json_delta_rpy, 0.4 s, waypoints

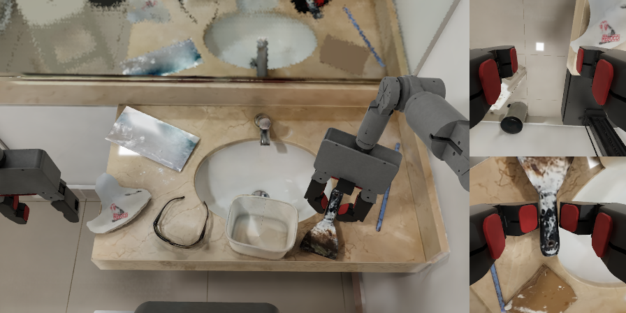R 436 -294 36, -15 7 -99, 42 91 0, 6. L 384 436 130, 0 1 -100, 0 -100 -1, 106. Camera -12 -25 1155, 48 0 -88, 1 -100 1

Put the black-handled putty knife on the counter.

{"right": {"position": {"x": 0.1, "y": 0.4, "z": -12.7}, "rotation": {"roll": -0.1, "pitch": -0.3, "yaw": 0.0}, "grip": 0.00}, "left": {"rotation": {"roll": 0.0, "pitch": 0.0, "yaw": 0.1}}}
